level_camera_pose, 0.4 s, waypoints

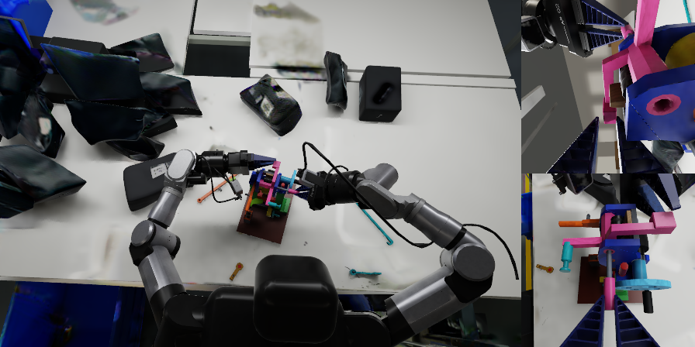R 136 991 338, -67 72 19, 28 1 96, 13. L 58 967 435, 100 -3 -1, 3 100 6, 23. Camera 1298, 2 93 38, 100 -2 0
R534748335433572519528501596013 L514742359600497499503600506023

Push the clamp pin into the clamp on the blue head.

R531748335433572518528501596000 L514742359600497499503600506022
